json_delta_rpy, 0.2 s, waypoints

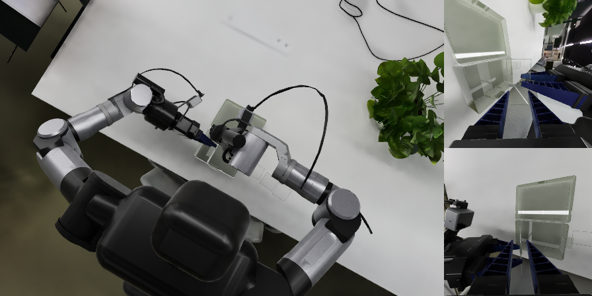R 329 88 141, 19 41 -89, 1 -91 -42, 31. L 297 99 129, 6 -90 -43, 0 -43 90, 44. Camera 108 -56 1491, 14 9 -99, 48 -88 -1

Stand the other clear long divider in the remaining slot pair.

{"right": {"position": {"x": -0.9, "y": -0.3, "z": -0.8}, "rotation": {"roll": 0.0, "pitch": 0.2, "yaw": 0.0}, "grip": 0.31}, "left": {"position": {"x": -0.1, "y": 0.0, "z": 0.0}, "rotation": {"roll": 0.0, "pitch": 0.0, "yaw": -0.1}, "grip": 0.37}}
